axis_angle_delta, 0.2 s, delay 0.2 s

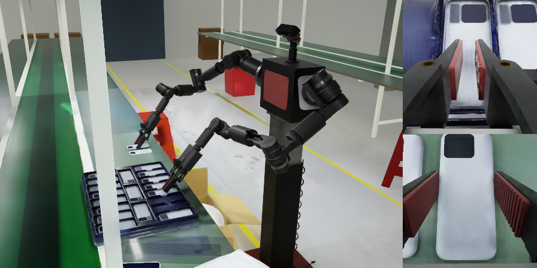R 645 -470 17, 57 0 -82, 0 -100 0, 54. L 643 179 55, 65 0 -76, -1 -100 0, 13. Camera 1025 1675 871, -32 -88 -34, -94 34 0

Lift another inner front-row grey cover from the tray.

right position: 0.0 0.0 0.0; gripper: 6.5
left position: 0.0 0.0 -0.1; rotation: 0.17 -0.94 -0.31 0.2; gripper: 3.6
